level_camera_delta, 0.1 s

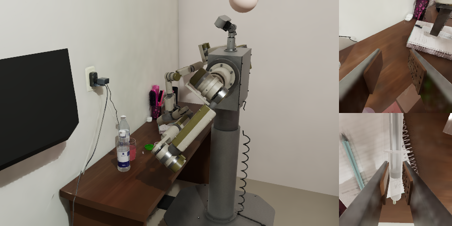R 16 796 2041, 9 99 -7, -24 -5 -97, 17. L -39 736 1836, -39 55 74, 88 0 47, 37. Camera 878, 0 34 94, 100 0 0

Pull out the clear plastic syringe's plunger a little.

R520506516504472508495 L498501499500500500499
